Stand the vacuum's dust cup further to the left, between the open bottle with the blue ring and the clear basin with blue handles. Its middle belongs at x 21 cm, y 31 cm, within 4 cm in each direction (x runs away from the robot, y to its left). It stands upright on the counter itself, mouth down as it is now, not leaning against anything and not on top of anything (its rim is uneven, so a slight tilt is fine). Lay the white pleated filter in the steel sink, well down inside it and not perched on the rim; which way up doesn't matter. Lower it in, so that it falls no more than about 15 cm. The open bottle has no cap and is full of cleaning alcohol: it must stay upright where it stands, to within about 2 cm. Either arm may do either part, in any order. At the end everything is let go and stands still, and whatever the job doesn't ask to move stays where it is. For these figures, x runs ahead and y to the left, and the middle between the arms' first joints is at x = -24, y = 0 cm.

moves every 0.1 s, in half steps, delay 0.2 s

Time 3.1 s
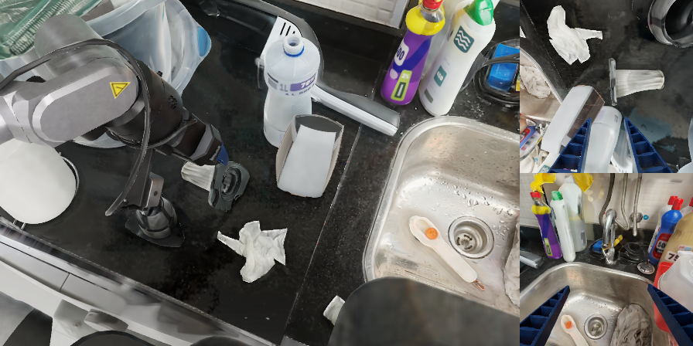C562 R629663315506528596600496495101e591688216 L485671342540591510417531547041e412599287

L514538497
L508516499500500500460
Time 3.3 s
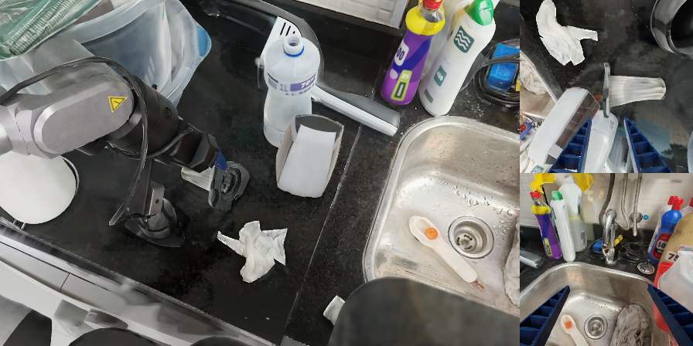C562 R629663315506528596600496495101e591688216 L486677343542590510417533545041e411600287

L503508497498500501460
L499502498500500500473
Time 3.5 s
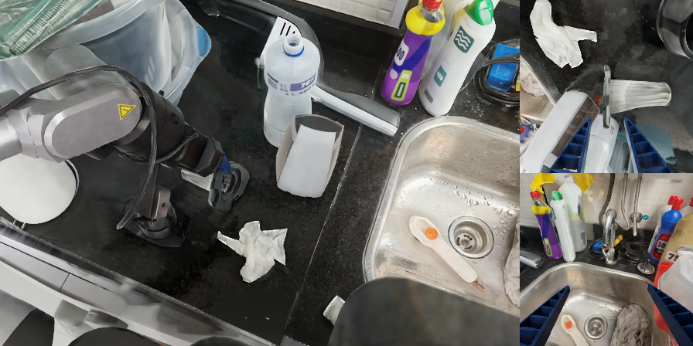C562 R629663315506528596600496495101e591688216 L487680343542590510417533545034e412601288

L499502498500500500493
L499502498500500500494
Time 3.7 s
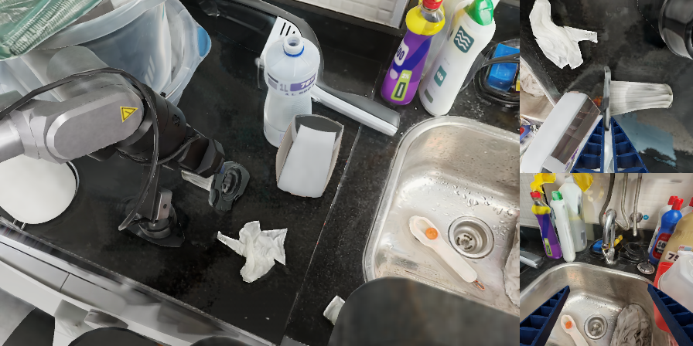C562 R629663315506528596600496495101e591688216 L487680343542590510417533545007e412601288

L500502500498500501494
L500502500500500500494
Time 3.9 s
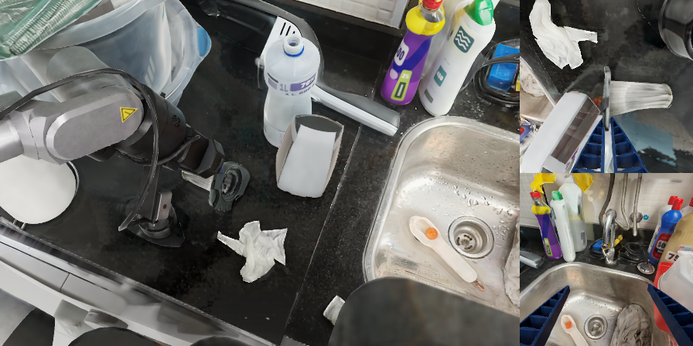C562 R629663315506528596600496495101e591688216 L487680343542590510417533545006e412601288

L499482498
L499462498
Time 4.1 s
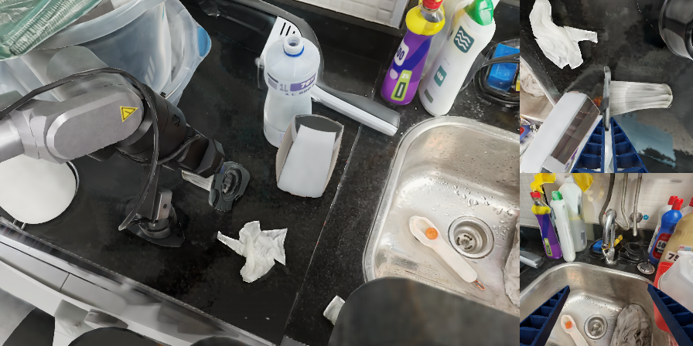C562 R629663315506528596600496495101e591688216 L487680343542590510417533545006e412601288

L499428496
L497408491
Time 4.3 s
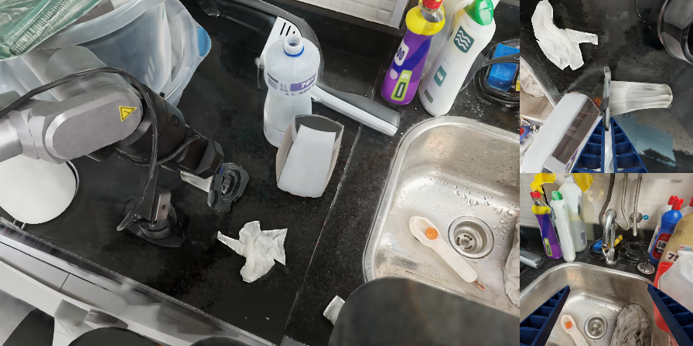C562 R629663315506528596600496495101e591688216 L487679342541591509417533545006e412601288

L497424492
L499450496
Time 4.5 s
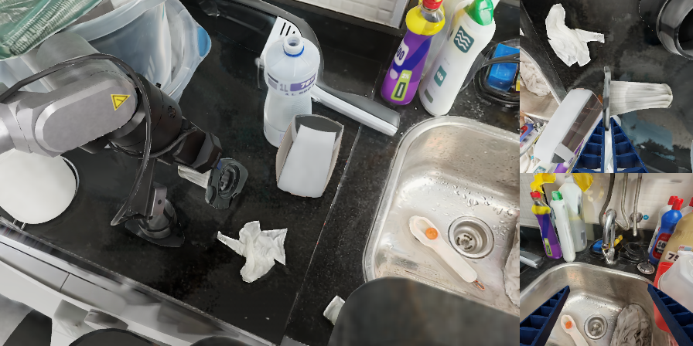C562 R629663315506528596600496495101e591688216 L486672341541591509417533545006e411599286

L499478498
L501490502
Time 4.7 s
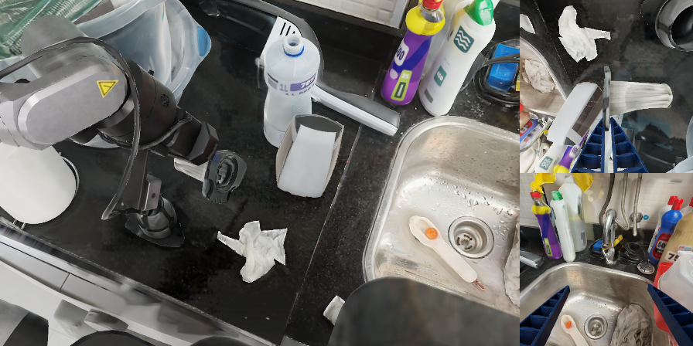C562 R629663315506528596600496495101e591688216 L486665340542590510417533545006e411598284

L500496500
L500496500
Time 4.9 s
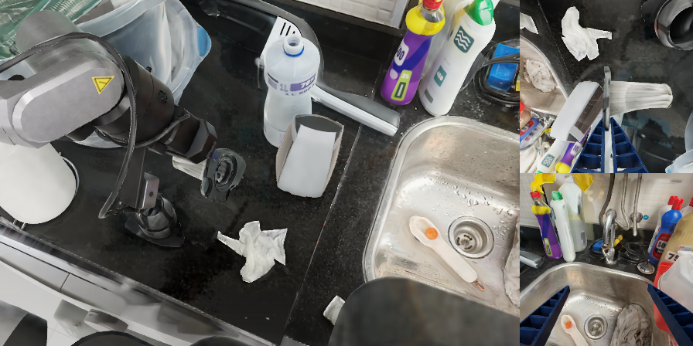C562 R629663315506528596600496495101e591688216 L486664340542590510417533545006e411597284

L503496501
L503496501
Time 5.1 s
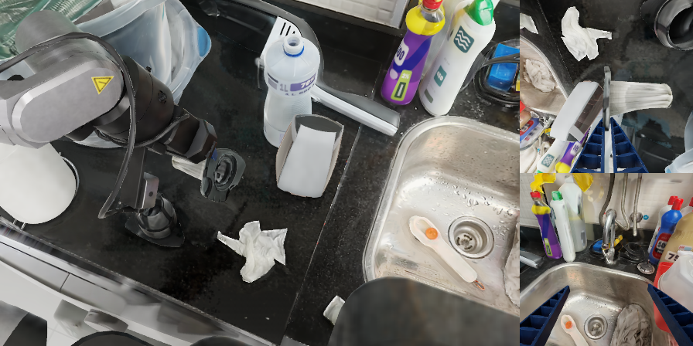C562 R629663315506528596600496495101e591688216 L486664340542590510417533545006e411597283

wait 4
L501478497506506500494
L503454495513512500494
